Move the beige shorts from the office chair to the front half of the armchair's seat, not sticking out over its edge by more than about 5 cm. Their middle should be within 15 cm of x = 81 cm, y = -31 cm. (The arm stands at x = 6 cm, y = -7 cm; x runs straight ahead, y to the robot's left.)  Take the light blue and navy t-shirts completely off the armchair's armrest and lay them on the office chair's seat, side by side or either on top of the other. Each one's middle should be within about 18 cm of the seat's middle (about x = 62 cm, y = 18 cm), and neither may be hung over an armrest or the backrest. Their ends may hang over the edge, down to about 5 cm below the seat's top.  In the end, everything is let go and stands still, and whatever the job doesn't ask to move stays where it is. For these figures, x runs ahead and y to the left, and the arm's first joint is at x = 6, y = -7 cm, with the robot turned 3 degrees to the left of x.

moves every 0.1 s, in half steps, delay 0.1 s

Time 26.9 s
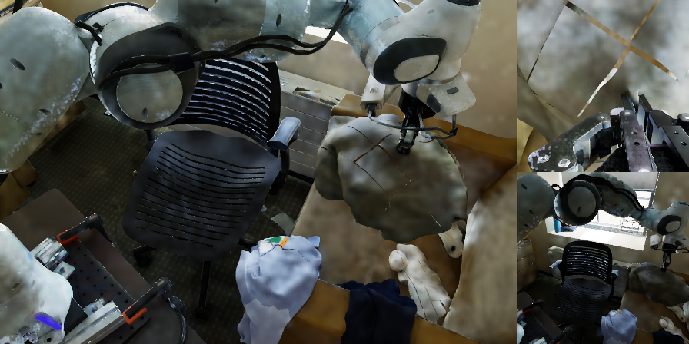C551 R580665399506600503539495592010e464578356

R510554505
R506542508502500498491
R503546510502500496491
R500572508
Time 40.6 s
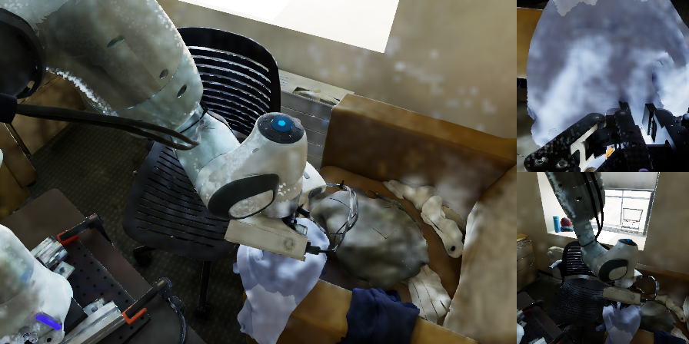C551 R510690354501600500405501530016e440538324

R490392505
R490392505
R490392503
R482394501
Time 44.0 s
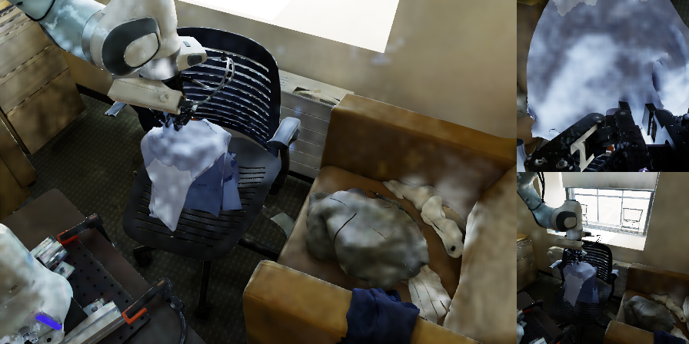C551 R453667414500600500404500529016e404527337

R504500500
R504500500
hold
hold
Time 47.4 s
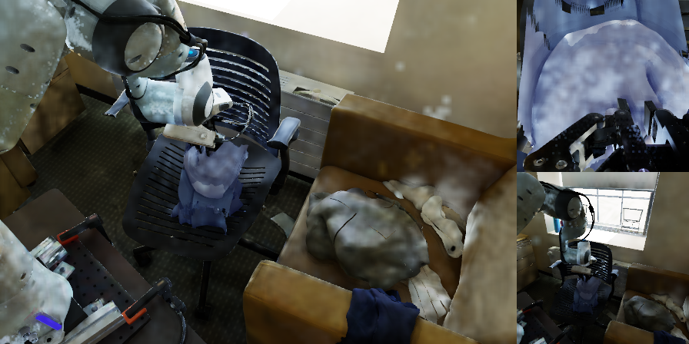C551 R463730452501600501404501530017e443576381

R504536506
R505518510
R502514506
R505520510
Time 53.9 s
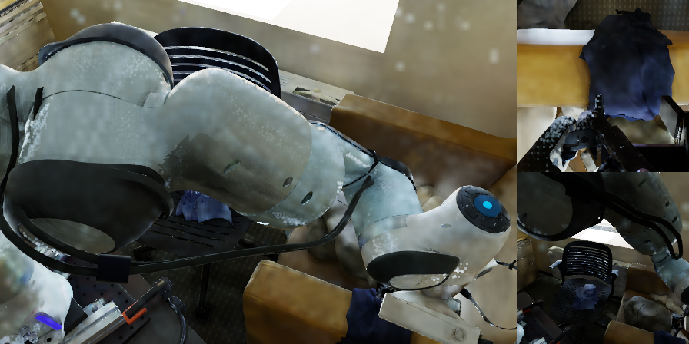C551 R570692320501600500409500542056e467566314

hold
hold
hold
hold
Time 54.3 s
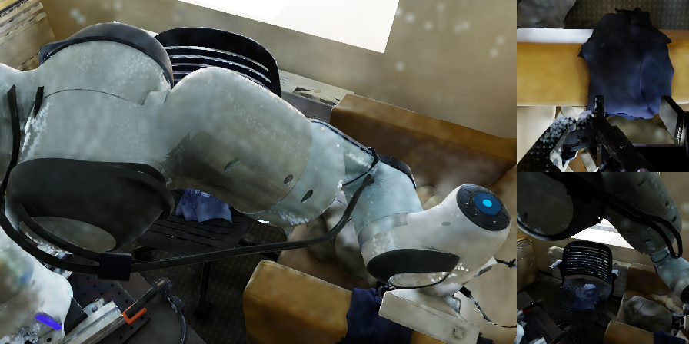C551 R570692320500600501409500542056e467567314

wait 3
R502530500498502500500
R506560500498504502500
R508564500
R510548499
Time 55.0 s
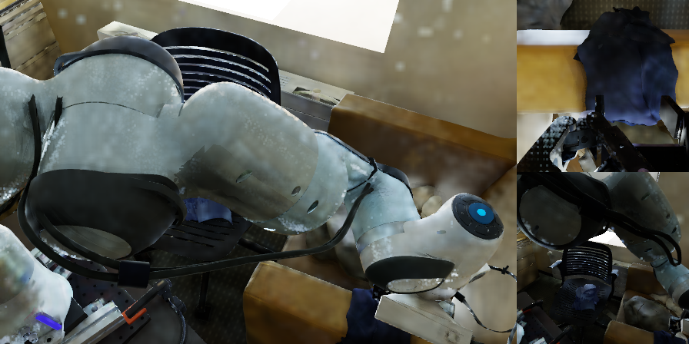C551 R570700321499600501410499543056e470570314

R504532498
R502522498
R504526498
R504522498
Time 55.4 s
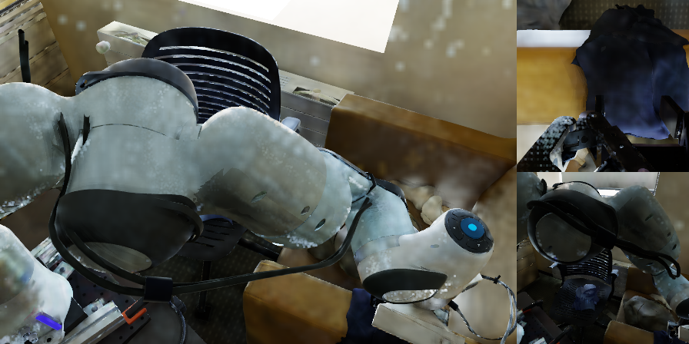C551 R571707321499600500410499544056e472576315

R502526500
R502518500
R502512498
R502510498
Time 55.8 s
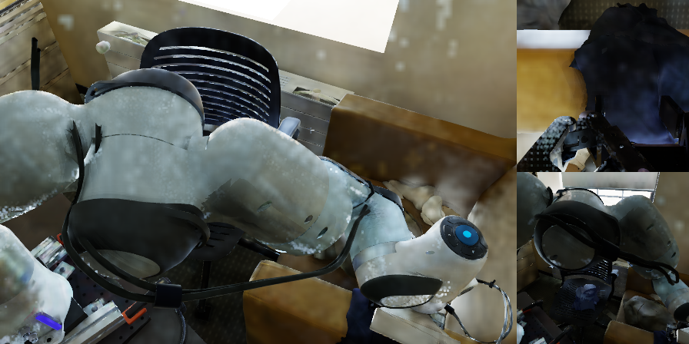C551 R571711321499600500410499544056e473579315

R500516498
R502516498
R502514498
R502512498
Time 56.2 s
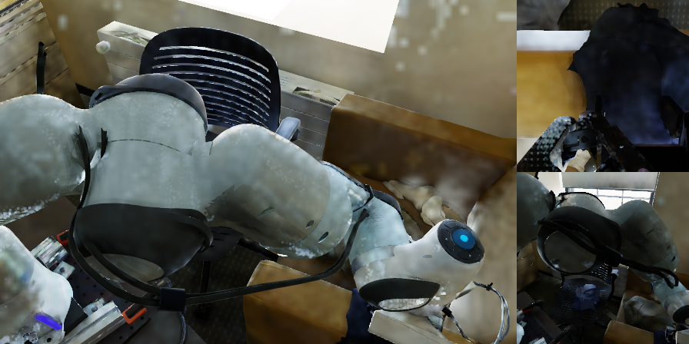C551 R571714321499600500410499544056e474581315

R502508500500500498460
R502502498500500498460
R502500498498500500460
R500500498498500500460
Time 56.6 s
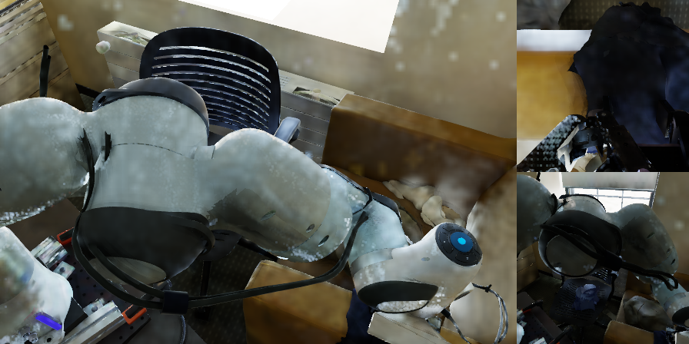C551 R571715321500600501410499544039e474582315

R498500500498500500466
R498502500500500500476
R498500498500500500484
R498500500500500500488
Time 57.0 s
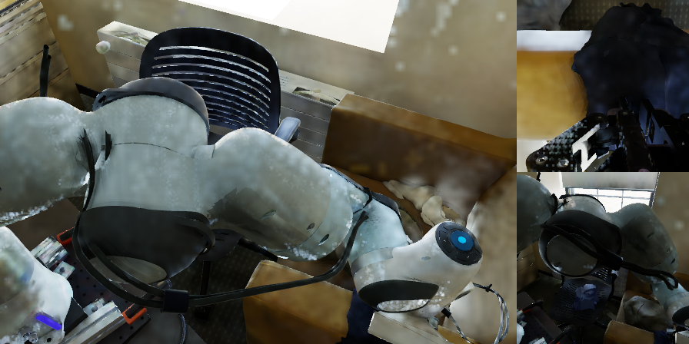C551 R571715321500600500410500544013e474582315

R498500500500500500488
R498500500500500500488
hold
hold
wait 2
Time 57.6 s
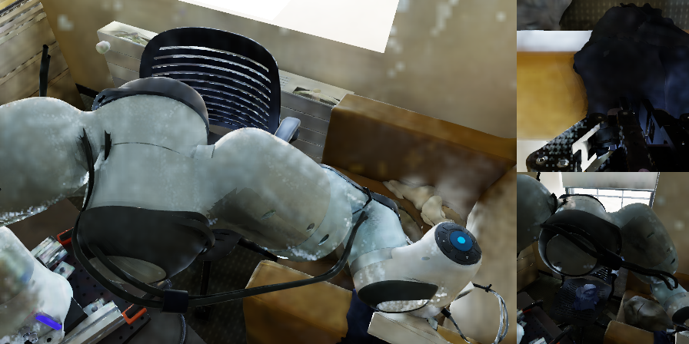C551 R571715320500600500410500544013e474582315

hold
hold
hold
hold
hold
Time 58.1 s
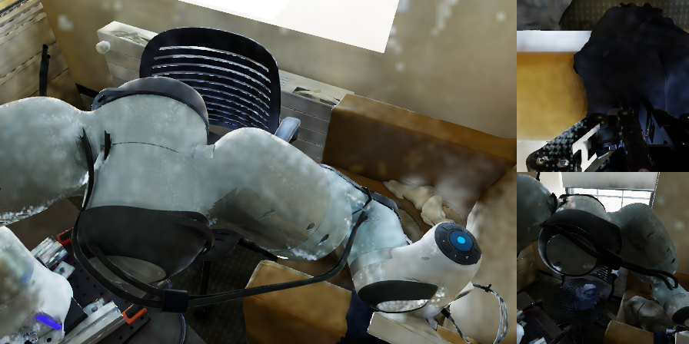C551 R571715320500600500410500544013e474582315

hold
hold
R500470500
R500440500
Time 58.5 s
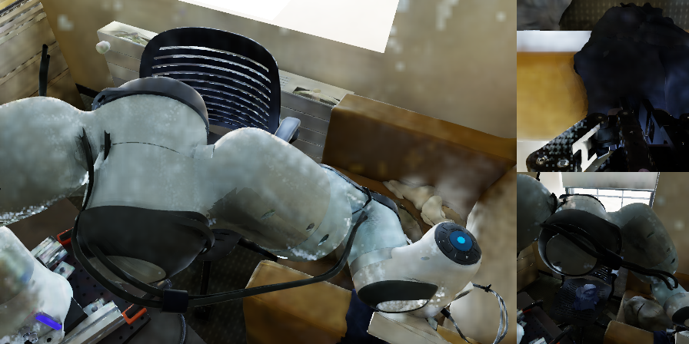C551 R571715321500600500410500544013e474580315

R498404496
R498392496
R494392498
R494392498
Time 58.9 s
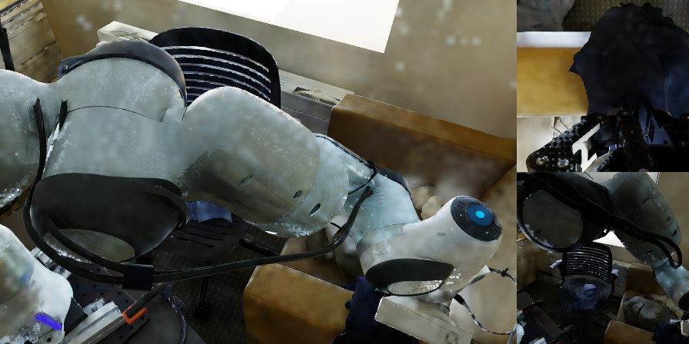C551 R570696320499600500410500544013e469569314

R494390496
R494390496
R486392497
R478394497
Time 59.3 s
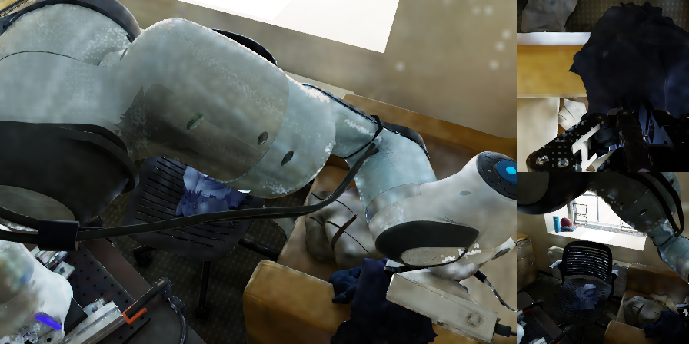C551 R568673319499600500410500544013e460556314

R466398496
R460400496
R448408497
R440410497
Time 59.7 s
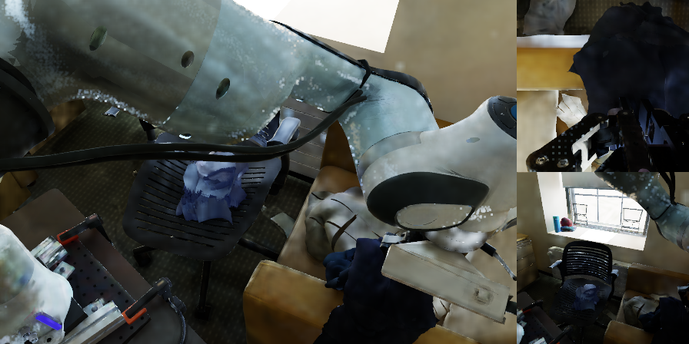C551 R560652318499600499410500544013e448544315

R432414496
R430416496
R430418496
R430420496
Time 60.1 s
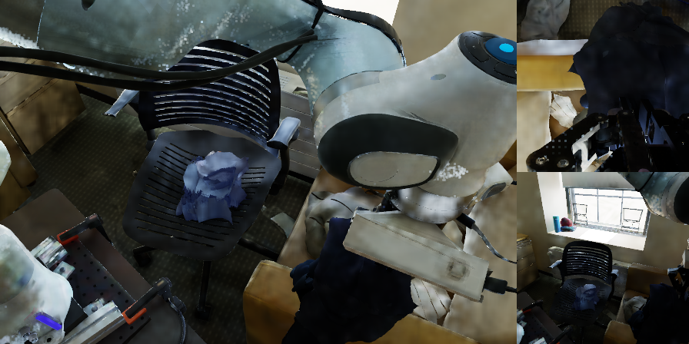C551 R545635317499600499410499544013e431533318

R430418496
R430418496
R462450498
R494484500
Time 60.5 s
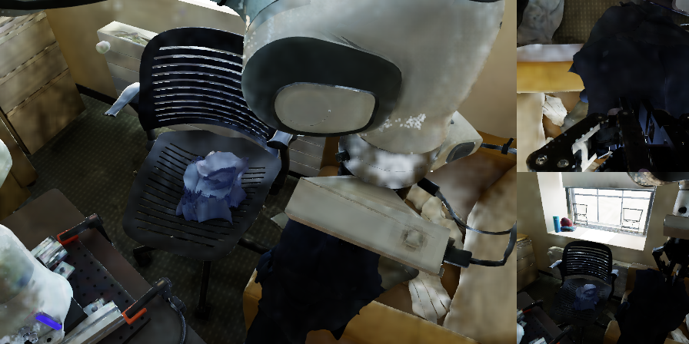C551 R530619315499600499410500544013e415527321

R514508501
R512500501
R506488502
R504490502
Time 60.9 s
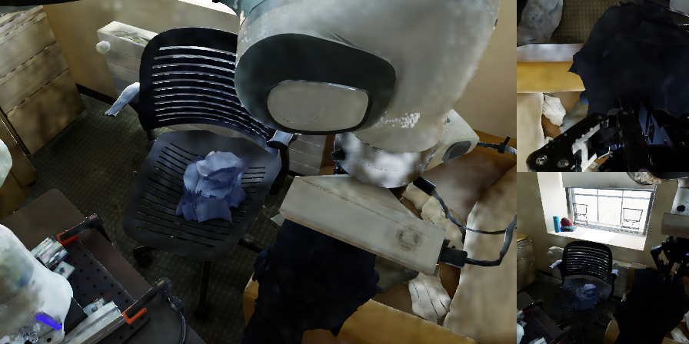C551 R530619315499600500410499544013e414527321

R502496502
R502500500
hold
hold
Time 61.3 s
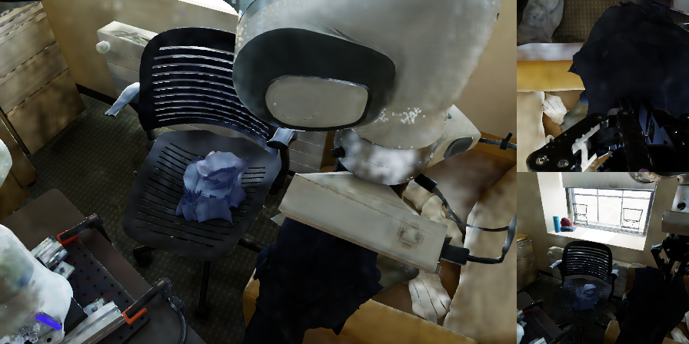C551 R531618315500600500410500544013e413527322

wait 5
R501504518e500500502
R498518566500498500490e498500508
R485536633502496500490e495500518
R462554692502494500490e488498529
R432566726502494498490e480498533
